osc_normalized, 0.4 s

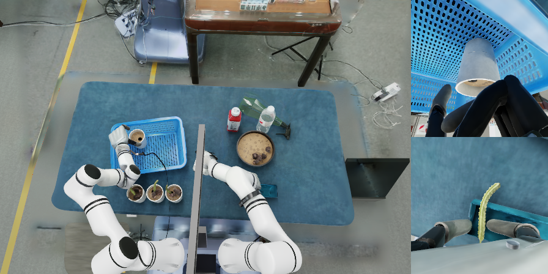R 280 -183 52, -14 18 -97, 15 -97 -20, 21, tips -5 100 115, -19 114 146, -21 81 87, -36 80 73, -52 81 66. L 507 333 104, 40 -47 -78, 77 64 1, 86, tips 5 73 140, 15 149 147, 23 71 93, 31 80 72, 46 87 62. Camera 16 -29 1314, 38 2 -93, 1 -100 -2

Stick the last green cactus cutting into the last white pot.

[-0.002, -0.007, -0.039, 0.000, 0.000, 0.000, 0.65, 0.000, 0.000, 0.000, 0.000, 0.000, 0.000, 0.000, 0.000, 0.000, 0.000, 0.000, 0.000, 0.000, 0.000, 0.000, 0.004, -0.002, -0.057, 0.000, 0.000, 0.000, -0.96, 0.000, 0.000, 0.000, 0.000, 0.000, 0.000, 0.000, 0.000, 0.000, 0.000, 0.000, 0.000, 0.000, 0.000, 0.000]
